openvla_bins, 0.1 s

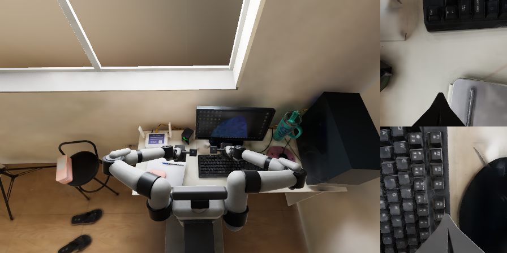R 204 176 1295, -22 30 93, 5 -95 32, 0. L -35 189 1283, 33 33 88, -5 94 -33, 0. Camera 1300, 0 -51 -86

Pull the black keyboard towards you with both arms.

140 126 131 130 130 126 0 139 125 130 128 129 127 0
